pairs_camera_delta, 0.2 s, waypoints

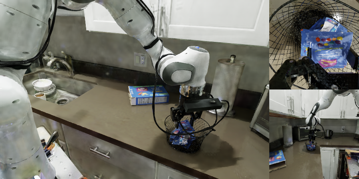R 220 161 765, -1 89 46, -99 7 -15, 63. Camera 596, 0 -89 -45

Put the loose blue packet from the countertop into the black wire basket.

position x=+6 y=+6 z=+4 rotation rx=+0.0 ry=+0.1 rz=-0.1 grip=-40
